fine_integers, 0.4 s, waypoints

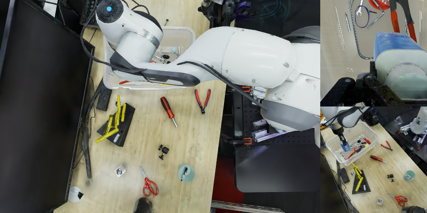R 672 -251 193, 2 2 -100, 15 99 2, 59. Camera 544 3 1029, 0 -5 -100, -100 2 -1
67239,-25100,19280,2409,31155,319,5877

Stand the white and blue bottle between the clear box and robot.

67024,-25471,20543,2416,31308,-48,1853
